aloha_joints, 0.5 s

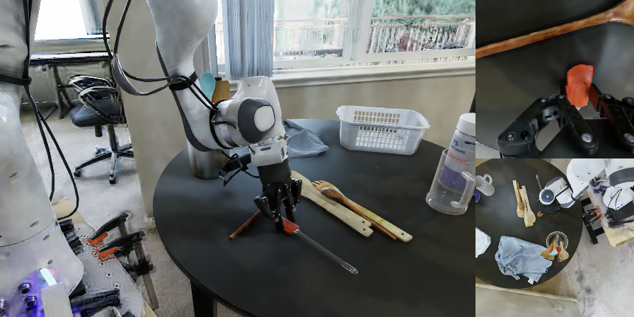R joints -7 24 -13 -135 -37 162 111, 478 -209 18, 1 -31 -95, 100 -6 3, 35. Camera 10 -572 495, 59 67 -46, 74 -67 -2
[-0.127, 0.415, -0.233, -2.361, -0.641, 2.821, 1.938, 0.40]

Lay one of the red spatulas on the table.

[-0.127, 0.414, -0.235, -2.367, -0.641, 2.826, 1.938, 0.06]
